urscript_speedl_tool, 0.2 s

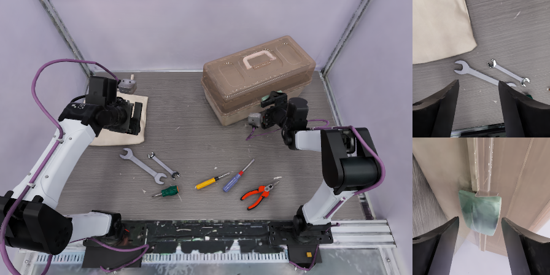R 249 747 588, -38 37 84, -15 -93 34, 66. L -266 666 425, 9 82 57, 98 3 -20, 61. Camera 864, -1 87 49, 100 1 0

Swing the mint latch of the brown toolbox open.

speedl(in_tool([0.003, -0.043, 0.021, -0.01, -0.01, -0.01]), a=5) # right
rq_move(69) # right
speedl(in_tool([0.000, 0.000, 0.000, 0.00, 0.00, 0.00]), a=5) # left
rq_move(83) # left
